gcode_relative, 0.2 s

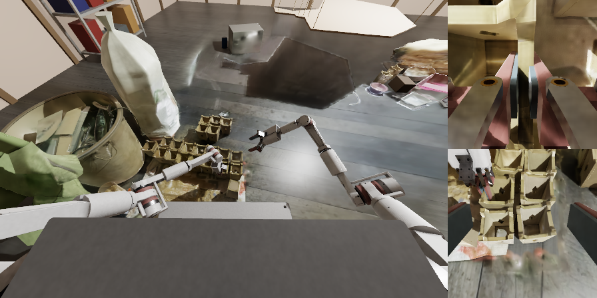R 624 -146 338, 10 66 -74, 99 -15 0, 77. L 545 23 107, 3 -18 -98, -98 17 -6, 7. Base. Camera 117 0 1046, 56 1 -83, 1 -100 0

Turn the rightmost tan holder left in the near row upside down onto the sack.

T1 G91 G1 X0.0 Y0.0 Z0.0 A0.0 B0.0 C0.0 S78.1
T2 G91 G1 X-1.2 Y-1.5 Z9.1 A0.0 B0.3 C-0.1 S0.0
